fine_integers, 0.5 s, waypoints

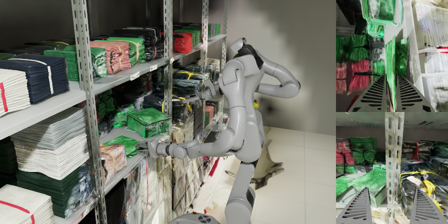R 361 -264 227, 94 -2 -35, -2 -100 0, 119. L 521 186 37, 94 -25 -24, -23 6 -97, 24. Camera -263 1664 870, 35 -87 -34, -93 -37 0
36131,-26361,22672,25649,-270,17860,11856,52146,18579,3696,-12248,15994,-12492,2361

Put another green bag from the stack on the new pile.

36131,-26361,22672,25649,-270,17860,11855,46530,16111,6759,-12227,17142,-12223,4489
